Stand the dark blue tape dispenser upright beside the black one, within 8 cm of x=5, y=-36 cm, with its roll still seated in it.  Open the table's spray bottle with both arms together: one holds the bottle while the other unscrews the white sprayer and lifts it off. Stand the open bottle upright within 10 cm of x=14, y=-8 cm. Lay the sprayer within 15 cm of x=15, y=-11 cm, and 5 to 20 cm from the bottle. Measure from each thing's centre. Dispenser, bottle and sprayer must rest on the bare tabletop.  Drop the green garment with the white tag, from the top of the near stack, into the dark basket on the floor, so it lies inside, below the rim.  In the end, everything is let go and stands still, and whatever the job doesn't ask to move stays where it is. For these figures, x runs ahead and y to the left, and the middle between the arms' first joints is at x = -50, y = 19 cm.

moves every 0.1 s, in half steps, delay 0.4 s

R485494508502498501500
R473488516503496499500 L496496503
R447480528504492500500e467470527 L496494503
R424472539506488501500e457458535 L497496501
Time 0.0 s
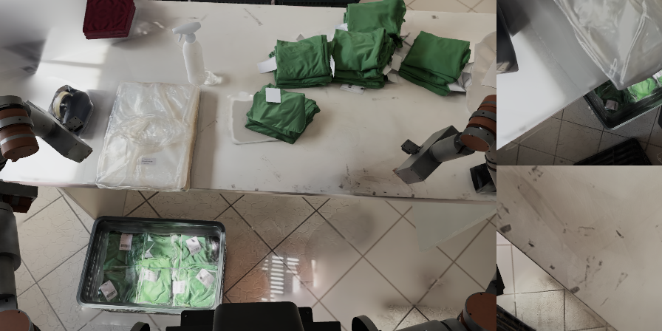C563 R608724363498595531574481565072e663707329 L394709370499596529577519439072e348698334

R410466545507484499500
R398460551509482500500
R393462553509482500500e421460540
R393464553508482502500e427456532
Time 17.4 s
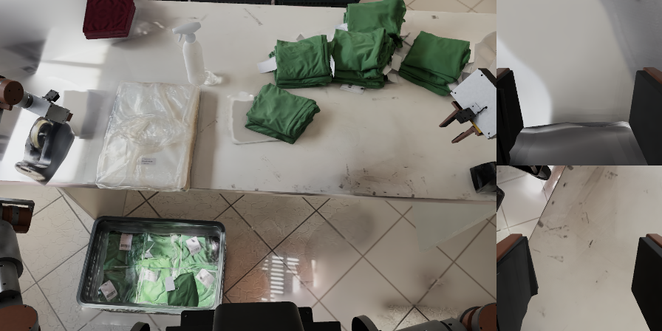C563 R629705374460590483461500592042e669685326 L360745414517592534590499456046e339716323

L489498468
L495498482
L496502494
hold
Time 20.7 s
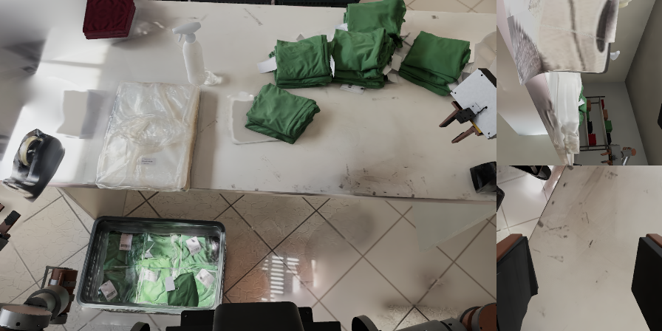C563 R629705374460590483461500592042e669685326 L338749343553495584499400494072e373774278

hold
hold
L506494510
L513488519
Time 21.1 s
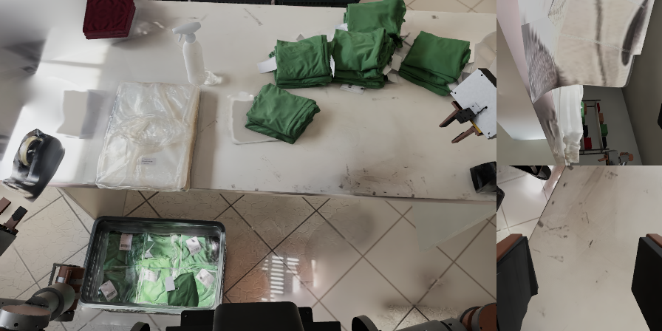C563 R629705374460590483461500592042e669685326 L340751346553494585497400494072e376775279

L515492525
L517496526
L518498527
L519498529
L518496528
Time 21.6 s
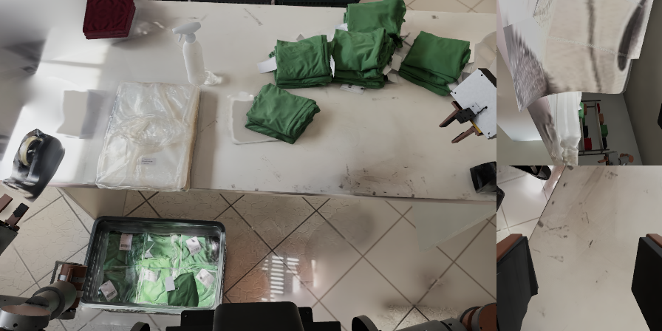C563 R629705374460590483461500592042e669685326 L342750349552494585497400494072e377774281

L517496526
L509498513
L503500504
L500500500500500500460
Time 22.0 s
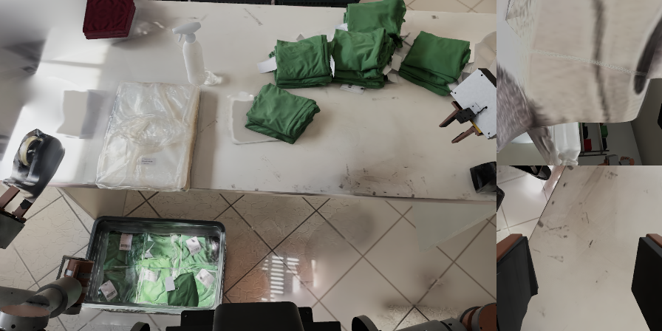C563 R629705374460590483461500592042e669685326 L345749355552494585497400495072e380774284

L500500500500500500460
L500500500500500500460
L500500500500500500460
L500500500500500500460
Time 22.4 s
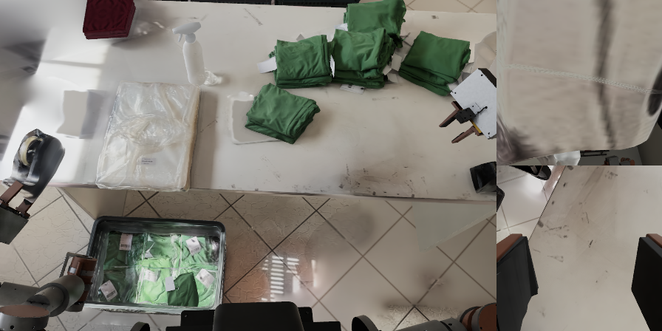C563 R629705374460590483461500592042e669685326 L347749357553494585497400495071e382773286

hold
hold
hold
hold
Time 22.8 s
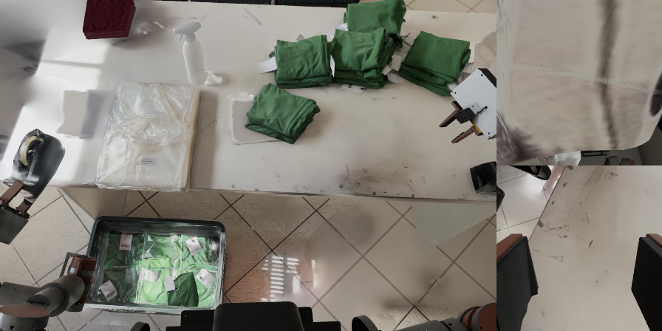C563 R629705374460590483461500592042e669685326 L347749357553494585497400495070e382773286

L500482500
L500466500
L505454518502504501490
L507444537504508502490
L511432565504512502490
L514422587501516503490
L527416593503520504490
L535418590504520502490
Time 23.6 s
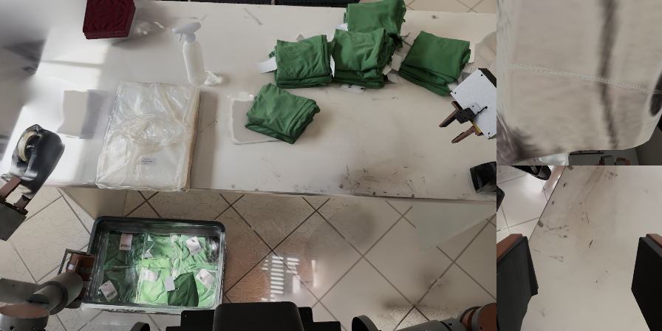C563 R629705374460590483461500592042e669685326 L348741361555494583495400496070e379770291

L567440568502516501490
L595458547504512502490
L618480527504510502490
L628494515502510501490
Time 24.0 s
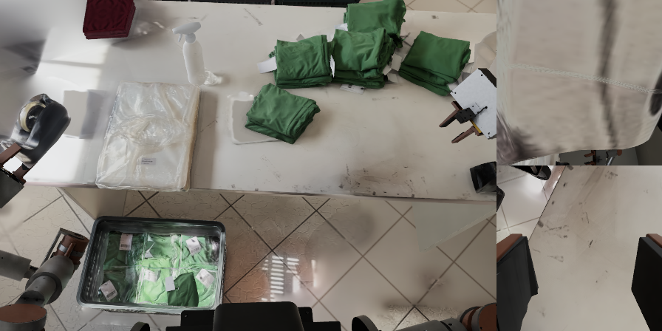C563 R629705374460590483461500592042e669685326 L353726380566495575495400497070e375763302

L631498509501510498490
L632498507503510499490
L632496506504508502490
L632496506502508501490
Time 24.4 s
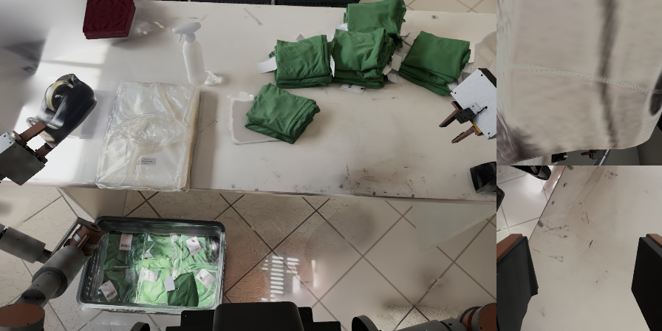C563 R629705374460590483461500592042e669685326 L377721387572495570495400498070e386761308

L633498504502508501490
L634496502502506501490
L633496499503506499490
L634496498503506499490
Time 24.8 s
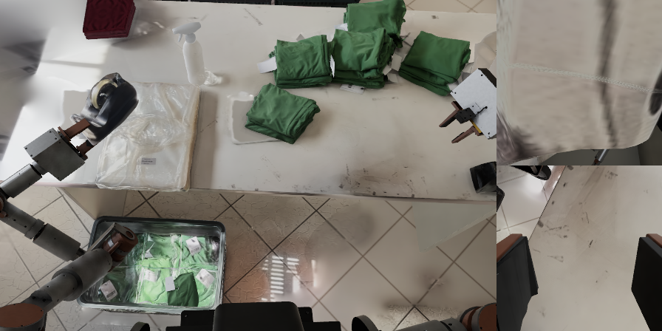C563 R629705374460590483461500592042e669685326 L404721389576495565495400498070e407762306

L632498497503506499490e565506447
L636496494503508499490e504546427
L635502491501508503490
L636506489501506503490
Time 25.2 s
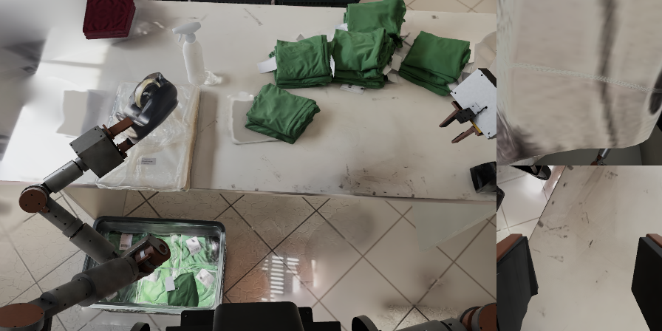C563 R629705374460590483461500592042e669685326 L432721389578495563495400498070e425762300

L632502488502506501490e476534457
L636504481502508501490e477526469
L629504471501508503490
L631502463501508503490
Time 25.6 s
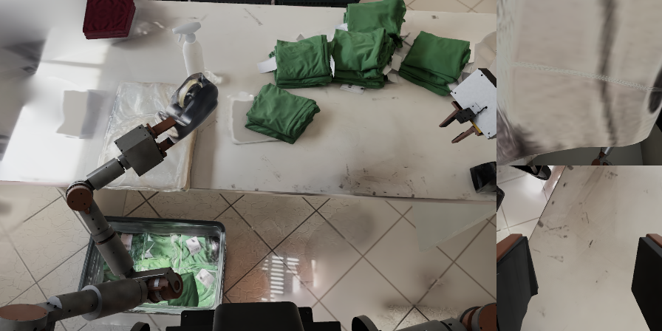C563 R629705374460590483461500592042e669685326 L460721389580494560495400498070e429768288

L626498449502510501490e491514482
L621500441502510501490e487512485
L613502434502510501490
L612502427502512501490
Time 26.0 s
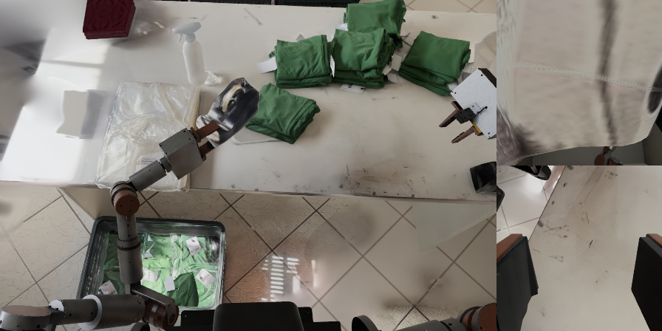C563 R629705374460590483461500592042e669685326 L488721384583495556495400498070e428772281

L612500423502512501490e499506493
L610498424504510502490e497504501
L606502427504510502490
L604502426503510499490
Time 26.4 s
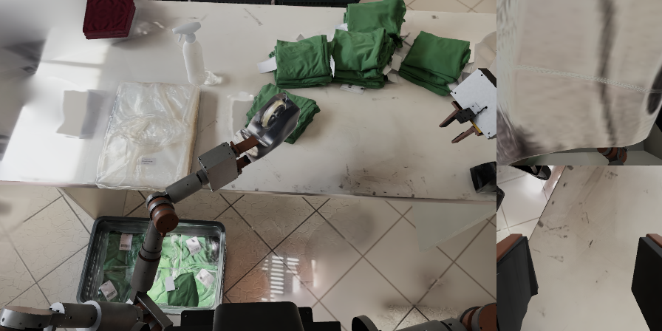C563 R629705374460590483461500592042e669685326 L510722373586495551495400499070e428773278

L583522442503508499490e498502504
L566544454504508502490e490506497
L534564474
L514576489
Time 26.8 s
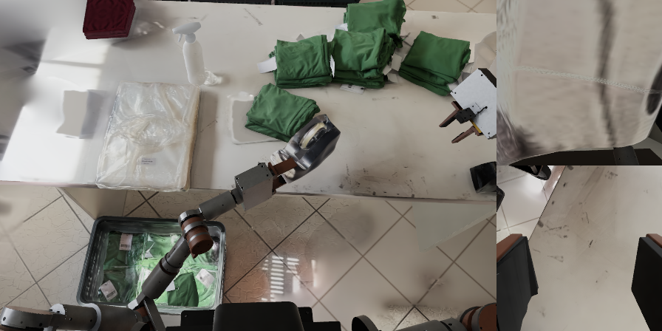C563 R629705374460590483461500592042e669685326 L537723355590495544494400500070e429774276

L504578495
L501576498e459514503
L500558500e464508510
L498540499
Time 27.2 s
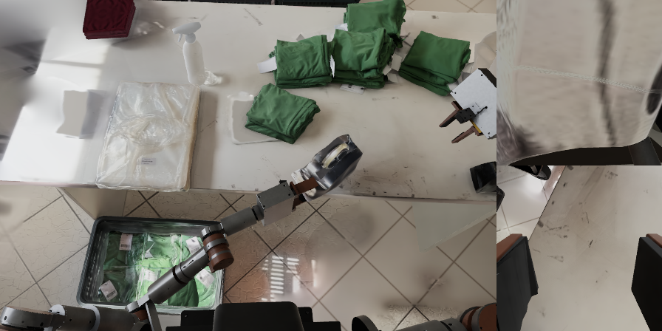C563 R629705374460590483461500592042e669685326 L545733349591495540495400499070e427775275

L500530500
L500526500
L500516500
L500504500
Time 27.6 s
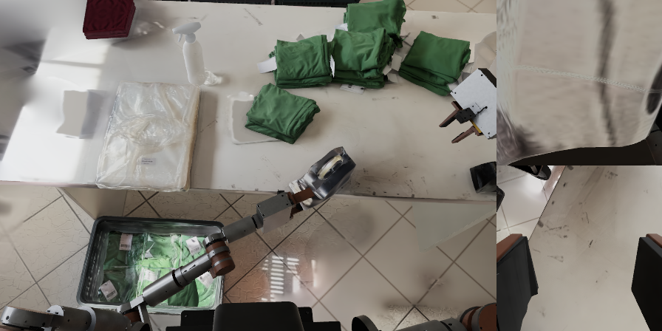C563 R629705374460590483461500592042e669685326 L545748348591495541495400499070e420778275

hold
hold
L500502500498500499514
hold
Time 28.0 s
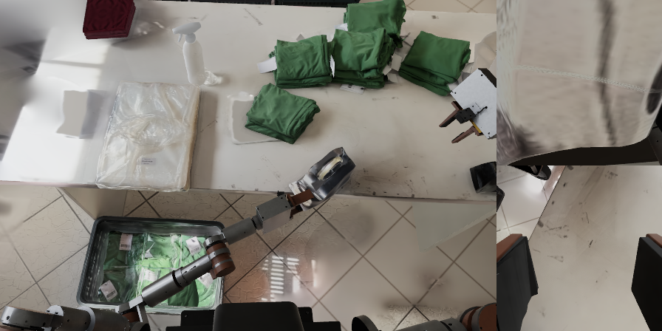C563 R629705374460590483461500592042e669685326 L545749348591493541494400496070e419778274

hold
hold
hold
hold
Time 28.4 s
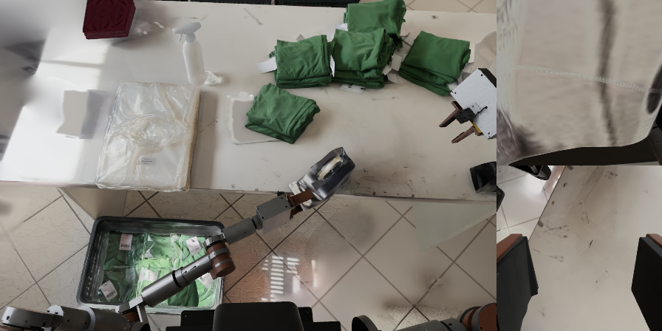C563 R629705374460590483461500592042e669685326 L546749348591493541493400497073e419778274

hold
L485500495
L468500487
L453506478
L440508472
Re507482490 L449500478503498504500
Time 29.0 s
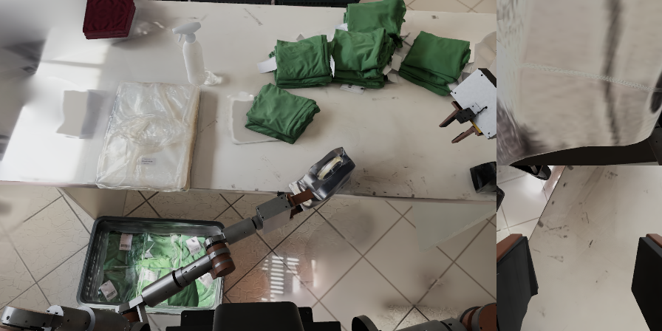C563 R629705374460590483461500592042e669685326 L545749348591492540493400497072e417778274

Re511478487 L462488486504498506500
L477456498510498511500
L486428507516496517500
L488396512523492522500
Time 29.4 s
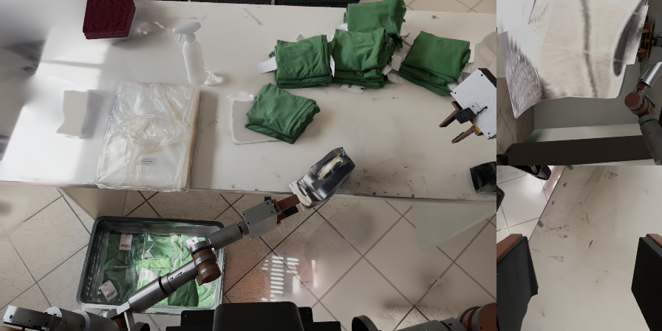C563 R629706374460590483461500592042e670684325 L534750344591493541495400496072e410781271

L487382514525490527500
Re507480490 L480382524526490530500e533454622
Re507480490 L472384535529492532500e517434654
L455404561534492532500
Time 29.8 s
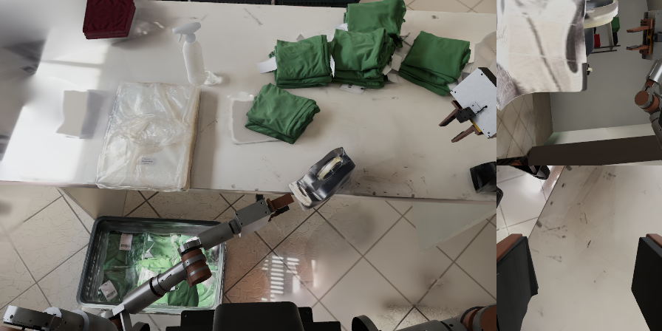C563 R629705374460590484461499592042e670683324 L530740344590500543506401488072e410780274

L444430580530490530500
R482504496500498500500 L433460594527490531500
R466506493500496500500 L430480600525492527500e419440590
R440508487498494499500 L425490606525490527500e411442575
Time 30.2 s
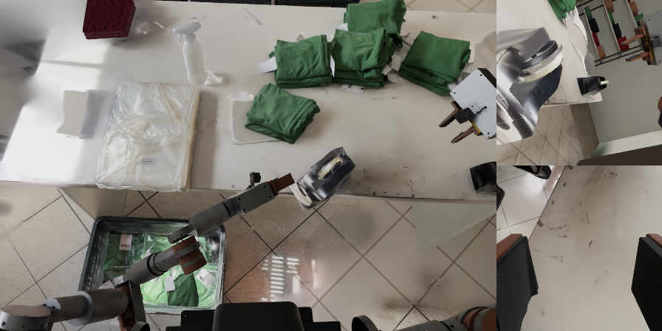C563 R629705374460590484461499592042e671681323 L523714352585512551532411467072e415768299

R417510483497492501500e489496510 L423492605525490527500
R407512480499490502500e483496512 L422496603523492526500
R406514479498490499500 L421498600523492526500
R404512478497490501500 L418506598523490526500
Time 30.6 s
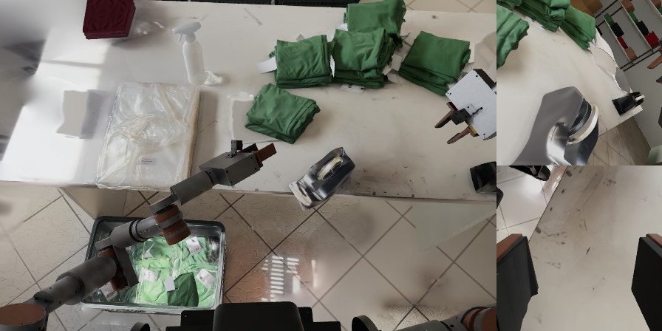C563 R622705373460590483459499591042e670681324 L508709373578520560553429454072e403755320

R402514478499490502500 L415512595523490526500
R404514478499490502500 L413518589520492523500
R401512479497490501500 L409524588518492522500
R399512479497490501500 L405532583517492524500
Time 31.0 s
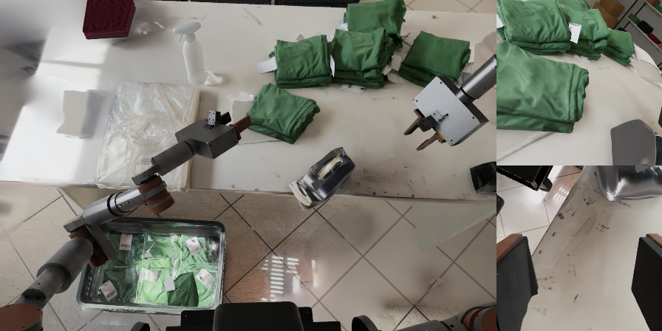C563 R601707369461590479453499588042e665682329 L492709394570523568568450447072e385745328

R400512477499490502500 L404536580518492522500
R404512478497490501500 L406538577518492522500
R402514478498490499500 L407538575518494522500
R404514478500490500500 L414536570516494519500
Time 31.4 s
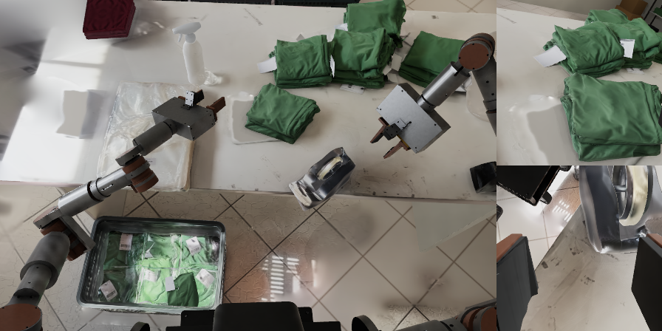C563 R580710365461589476447499585042e655684335 L473714413562524575578471445072e370738329

R408512478497490501500e429514528 L422532560514492518500
R433508483497494501500e444512520 L447522541509496513500
R451508487 L464516529505498507500
R477504493 L482508514e500508496
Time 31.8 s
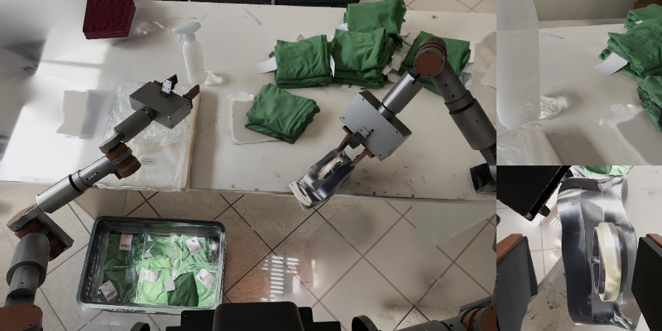C563 R559712360461588473441499581042e642686342 L454721429555522581584492446072e358735327

R494502495 L494502504
hold
hold
hold
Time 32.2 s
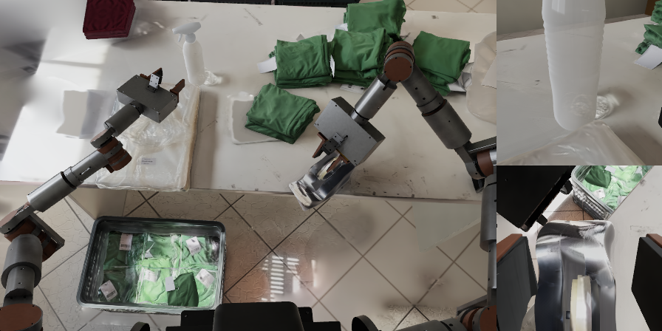C563 R548713358461588471439499579042e634688345 L446724436552521583585500447072e354734325

hold
hold
hold
hold
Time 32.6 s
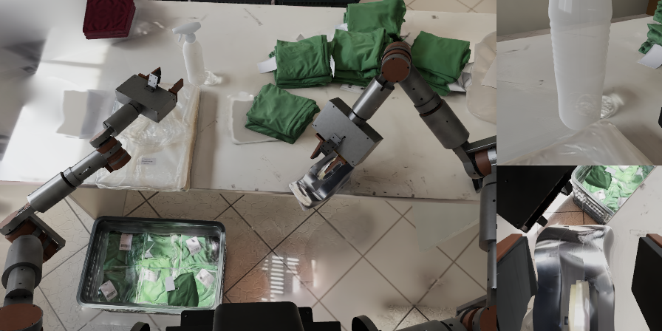C563 R548714357462588471439499579042e633688345 L445724436551521583585500447072e354734325

hold
R486508491505498494500 L508502511
R474516481508500488500 L516504521
R452528462514502480500 L520506527
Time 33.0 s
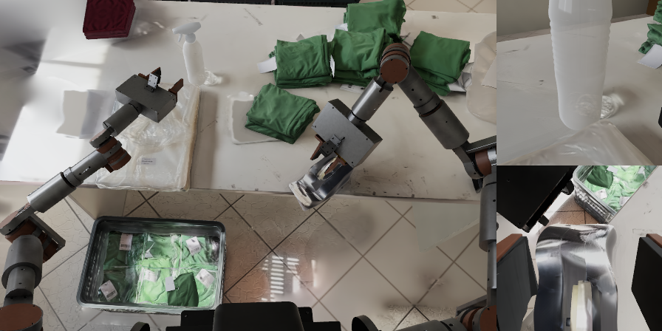C563 R548714357462588471438500579042e632688345 L445724436551521583585500447072e355734325

R436542447522502473500 L522506533
R444556455520500476500 L521506530
R460566468513500482500 L519504525
R478574481506500492500 L511502514
R493578492 L503500504
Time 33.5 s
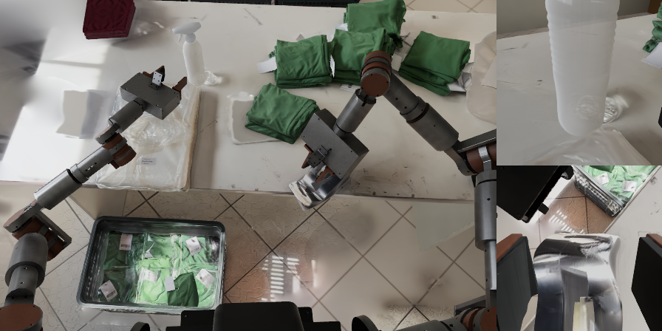C563 R539721350475595481441501581042e625687347 L449727442551521583585500448072e359734327

R501582498
R501582498e504560497
R503566499e502550496
R502552496
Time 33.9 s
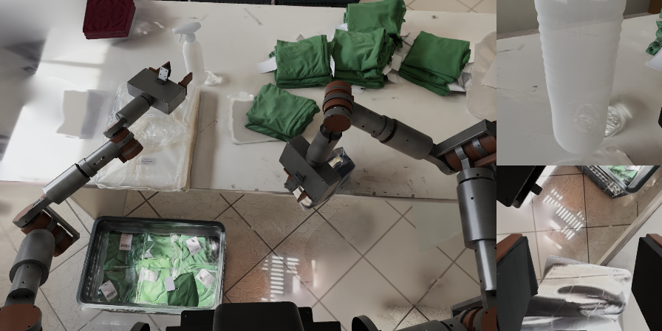C563 R533735346482598488441499581042e618690348 L451728445551521583585500448072e363734329

R502528496
R501506498
hold
hold
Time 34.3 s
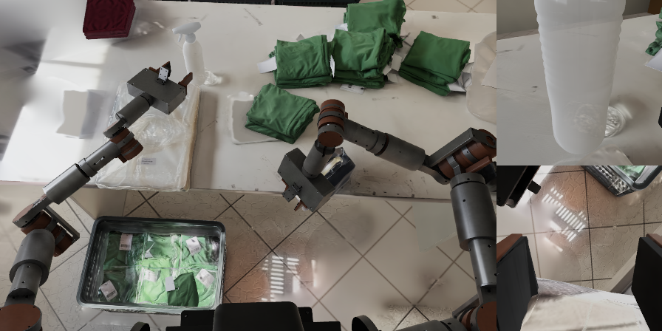C563 R533750346482598487441500581042e619699347 L451728445551521583585500448072e363734329

R505500504
R512500508
R514500509
R514500509
R510498511501502498500
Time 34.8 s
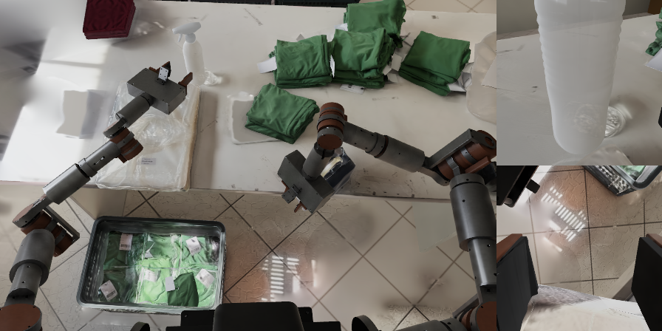C563 R533750346482598487441500581042e620700347 L451728445551521583585500448072e363734329

R508498515501506498500
R511496523500508500500
R518496528500508500500
R522496533500510500500
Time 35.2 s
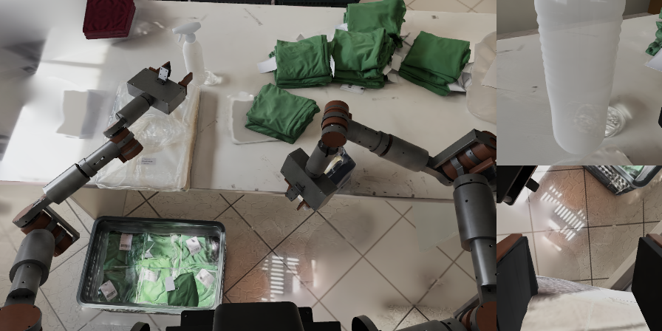C563 R535750347482597487442500581042e622700346 L451728445551521583585500448072e363734329

R525496536500514500500
R533496542500518500500
R538494547500518500500
R541496544500518500500
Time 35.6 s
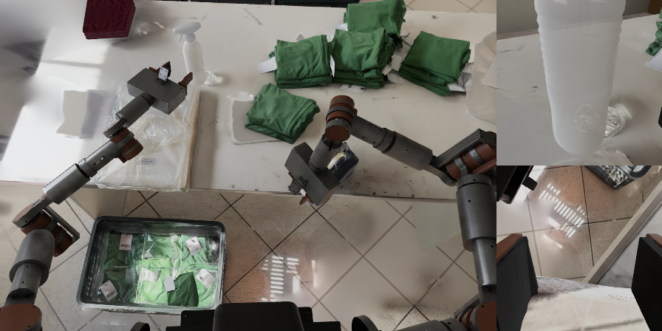C563 R539750353481597488447500585042e625699346 L451728445551521583585500448072e363734329

R543496540500516500500
R544496539500514500500
R548496538501514498500
R548496534500514500500
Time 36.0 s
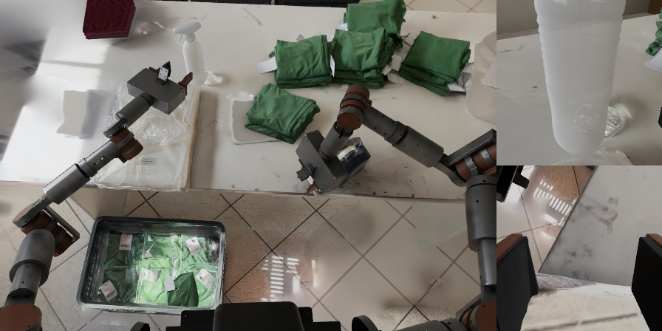C563 R546749362479597490458500591042e631698345 L451728445551521583585500448072e363734329

R550496535500514500500
R552496531500512500500
R552494529500510500500
R556496527498510499500e530506488
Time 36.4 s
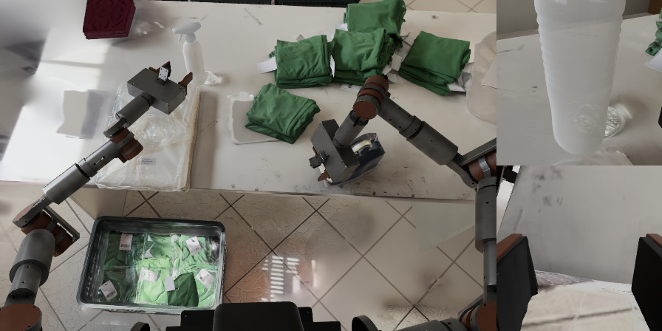C563 R556748370479597493467500595042e638697343 L451728445551521583585500448072e363734329

R555496524500510500500e528506487
R556496522500508500500
R559496521500508500500
R558496519500506500500
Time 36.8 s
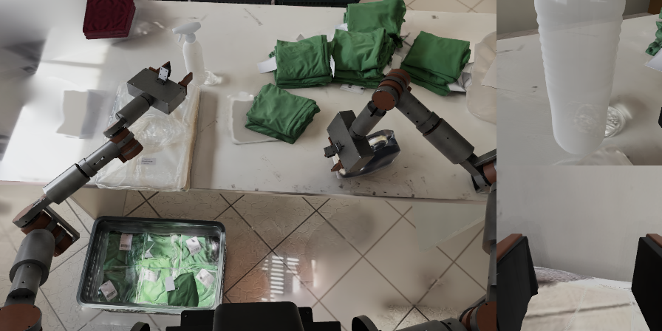C563 R565747376478597494474500597042e644696341 L451728445551521583585500448072e363734329

R560496518501506498500
R557496516
R559496515500504500500
R558496514500504500500
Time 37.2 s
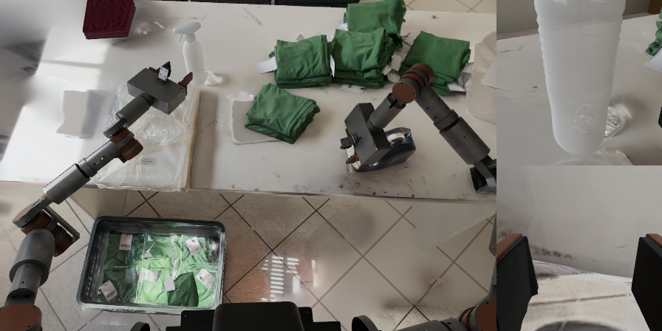C563 R579745382478597496481500598042e651696337 L451728445551521583585500448072e363734329

R558496514500504500500
R558496512
R558494512500504500500
R544496510
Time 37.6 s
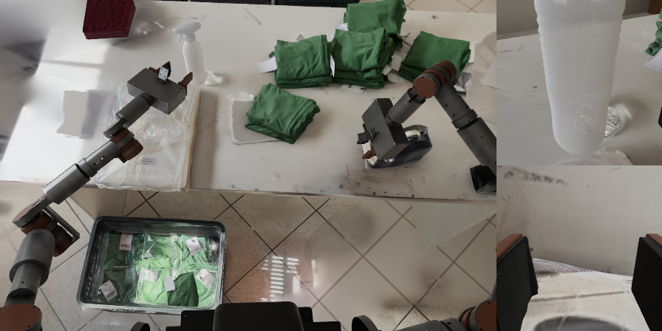C563 R591744385478598497483499599042e658695334 L451728445551521583585500448072e363734329

R532496507498504499500
R516496503
R506498501
hold
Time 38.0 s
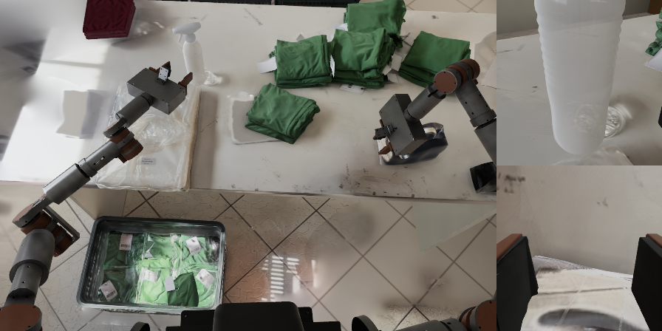C563 R602743387478598498485499599042e662694331 L451728445551521583585500448072e363734329

hold
R494486499 L510502511
R486470498 L519506525
R487442500501512503500 L527508537
